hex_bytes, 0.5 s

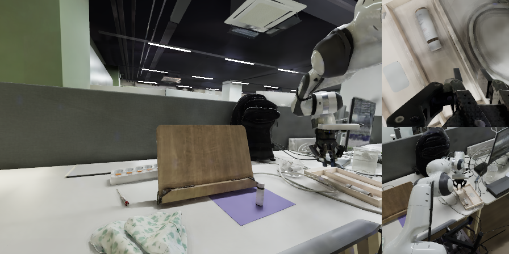R 652 208 684, 0 95 -30, -97 7 24, 29. Camera 305, 0 10 100, 100 -5 0

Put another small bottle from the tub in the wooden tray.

7219F472D72D6FFC5CABF
